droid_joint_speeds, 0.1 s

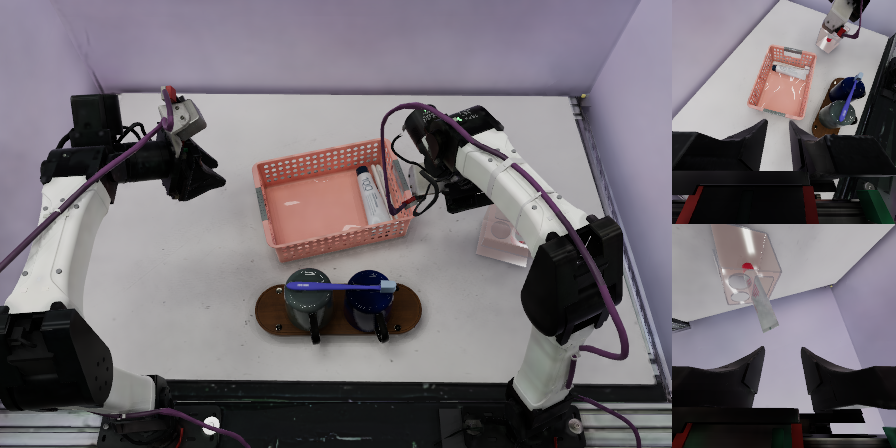R joints 24 105 97 -76 40 -69, 373 -283 216, 34 -55 -76, 94 13 33, 59. L joints 5 82 77 -42 57 42, 351 203 265, 43 -80 -41, -88 -47 0, 34. Camera -167 0 952, 52 1 -86, 0 -100 -1

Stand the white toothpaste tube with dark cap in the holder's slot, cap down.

[0.06, 0.18, 0.35, -0.04, -0.23, 0.63, 0.30, 0.00, 0.00, 0.00, 0.00, 0.00, 0.00, 0.61]
